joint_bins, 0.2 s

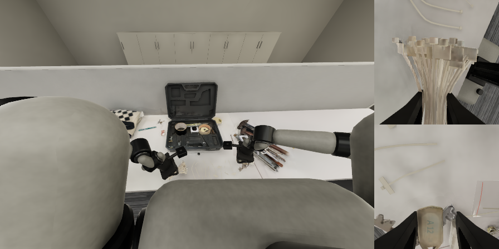R joints -40 72 -70 -129 13 61 -31, 336 -232 63, -1 0 -100, 94 -34 -1, 37. L joints -42 76 -82 -135 41 39 -8, 267 115 79, 3 -42 -91, -88 -44 17, 22. Torso joints 643. Base. Camera 66 61 607, 71 -1 -71, -1 -100 0

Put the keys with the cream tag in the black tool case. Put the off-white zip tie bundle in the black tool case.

122 113 142 132 139 148 127 0 114 134 130 124 114 130 103 0 128 128 128 128
